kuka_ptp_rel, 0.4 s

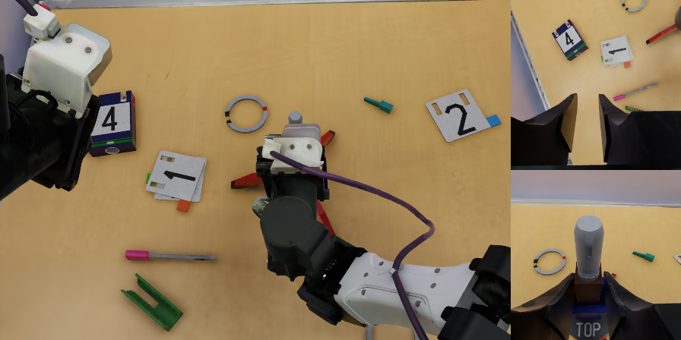R joints 57 116 61 53 57 -1, 383 35 148, 100 1 -2, 1 -100 3, 31. L joints -11 69 90 -62 -1 18, 296 266 322, 75 -12 -65, -36 -90 -25, 25. Camera 2 -2 854, 43 12 -90, 6 -99 -10

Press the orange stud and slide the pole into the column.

R: PTP_REL {A1 0.01, A2 -0.34, A3 0.25, A4 -0.73, A5 -0.05, A6 0.14}
R: GRIP(31.2)
L: GRIP(26.3)
